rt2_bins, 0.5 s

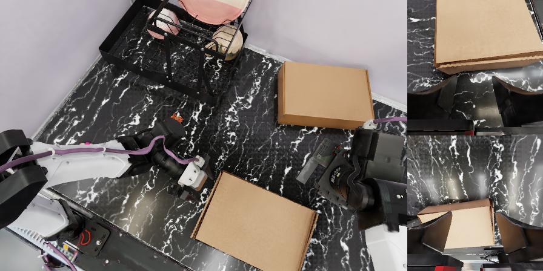R 356 -206 163, 41 1 -91, -11 -99 -6, 86. L 246 37 45, -5 -90 -43, -100 6 1, 70. Camera 146 -20 750, 31 17 -94, 45 -89 -1

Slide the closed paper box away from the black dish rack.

0 169 113 127 144 109 124 0 128 115 129 128 129 128 47
